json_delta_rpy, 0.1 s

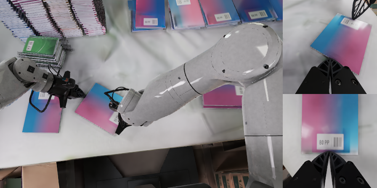R 316 45 14, 15 21 -97, 80 -59 -1, 0. L 439 213 12, -5 -56 -82, -99 10 0, 0. Camera 109 8 815, 36 -4 -93, -12 -99 0

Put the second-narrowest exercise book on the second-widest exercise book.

{"right": {"position": {"x": 0.5, "y": 0.4, "z": 3.0}}, "left": {"position": {"x": -0.7, "y": -0.4, "z": 2.8}}}
